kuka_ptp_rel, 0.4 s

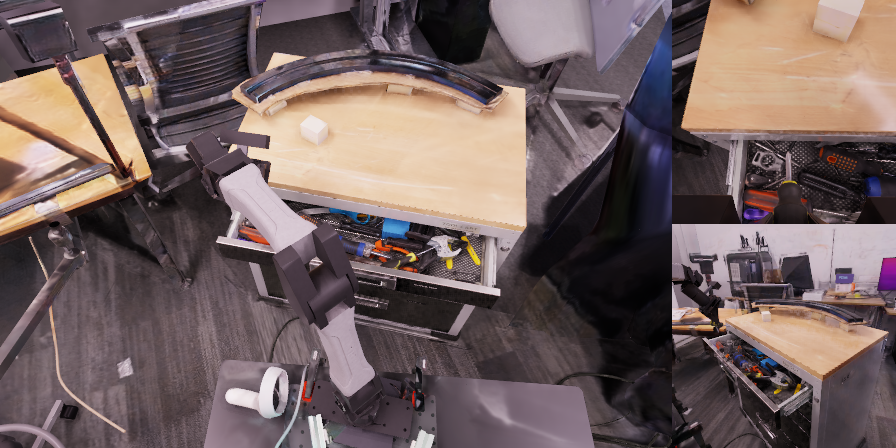R joints 50 111 102 -54 30 41, 330 305 38, 64 -1 -77, 2 -100 3, 26. Camera -200 5 854, 53 12 -84, 22 -97 0

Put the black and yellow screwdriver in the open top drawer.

PTP_REL {A1 -0.17, A2 1.01, A3 -14.34, A4 15.68, A5 0.18, A6 -0.53}
GRIP(0.0)
